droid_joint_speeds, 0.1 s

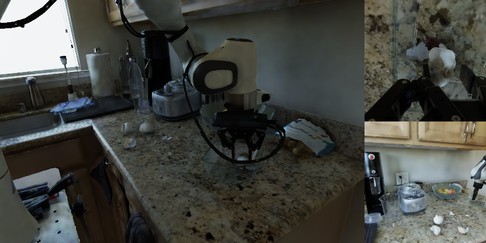R joints 12 36 -17 -115 27 153 -60, 611 -71 37, 9 -1 -100, -56 83 -6, 46. Camera 118 -491 405, 52 78 -36, 82 -57 -6

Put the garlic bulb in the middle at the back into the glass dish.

[0.01, 0.00, -0.01, -0.01, 0.00, 0.00, 0.00, 0.48]
